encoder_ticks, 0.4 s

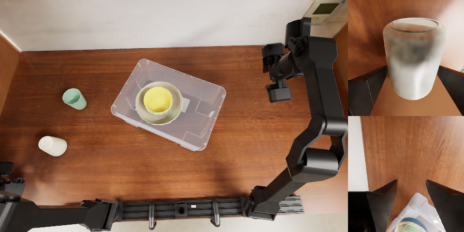R joints -9 111 109 -72 0 77, 424 -313 215, 29 -5 -96, -96 -8 -28, 50. L joints 77 111 62 -10 -4 172, 89 682 38, 4 51 -86, -100 8 0, 85. Camera 66 28 794, 36 -1 -93, -3 -100 0
1949,3311,3294,1231,2052,2924,50,2923,3312,2751,1930,2000,4008,85

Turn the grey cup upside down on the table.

1949,3311,3294,1231,2052,2924,49,2905,3241,2582,2118,1974,4001,85
